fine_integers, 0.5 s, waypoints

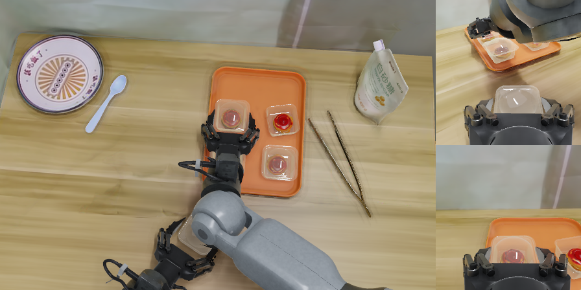R 596 -45 31, 86 -3 -51, -3 -100 1, 78. L 336 8 19, 71 -42 -57, -51 -86 1, 85. Camera 154 -38 1223, 30 2 -96, 5 -100 0
59620,-4495,3144,27069,-380,15434,7790,33582,793,1872,24920,-6708,13029,8513

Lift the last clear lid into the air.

59785,-4395,2955,27084,-429,15545,8940,33774,602,1418,24912,-6723,13002,7576
